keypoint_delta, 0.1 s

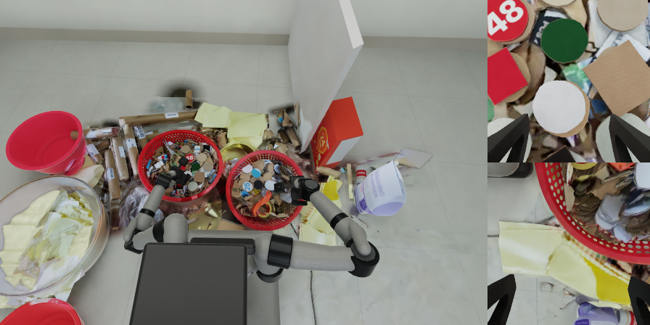R 255 1096 426, 0 100 1, 0 -1 100, 89. L -307 1295 624, 31 82 47, 84 0 -55, 61. Camera 1504, 1 88 48, 100 -2 0

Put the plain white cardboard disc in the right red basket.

R500500500 L491504506503498502503498503
